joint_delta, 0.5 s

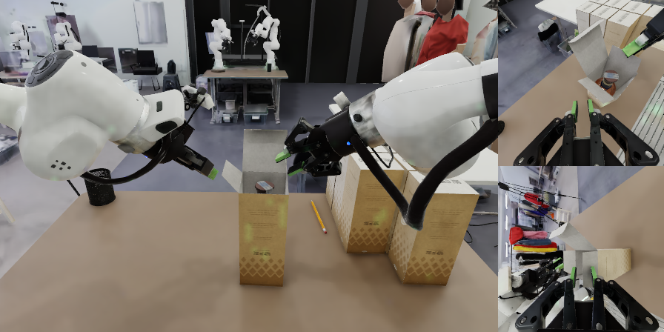R joints 79 -34 -43 -147 18 168 26, 444 -66 297, 33 72 -61, 1 -65 -76, 30. L joints -61 -33 31 -152 34 167 -15, 439 104 278, 54 -48 -69, -66 -75 0, 21. Camera -159 -14 580, 90 4 -43, 5 -100 0

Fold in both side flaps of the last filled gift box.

R576523443494528557471475 L371526604530437517624480
